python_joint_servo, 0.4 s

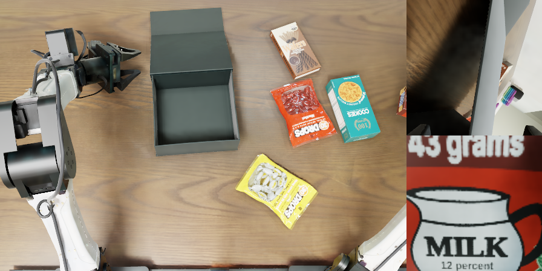R joints -35 138 124 -78 -5 -106, 383 -508 79, 2 7 -100, 95 -33 -1, 66. L joints 9 128 80 -7 56 -66, 508 195 75, 46 -76 -46, 58 -13 81, 48. Camera 34 47 903, 33 -2 -95, -1 -100 2
right.servo_j([-0.607, 2.400, 2.168, -1.367, -0.080, -1.855])
right.gripper.move(0.066)
left.servo_j([0.160, 2.230, 1.402, -0.121, 0.984, -1.154])
left.gripper.move(0.048)

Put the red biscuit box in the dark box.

right.servo_j([-0.587, 2.385, 2.192, -1.403, -0.078, -1.828])
right.gripper.move(0.025)
left.gripper.move(0.049)
